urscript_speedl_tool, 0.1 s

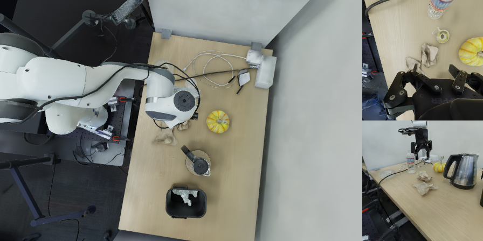R 12 910 120, 0 100 0, 99 0 -16, 88. Camera 1058, 1 99 11, 100 -1 0

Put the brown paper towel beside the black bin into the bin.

speedl(in_tool([0.044, -0.010, 0.162, -0.05, 0.04, 0.07]), a=5)
rq_move(0)
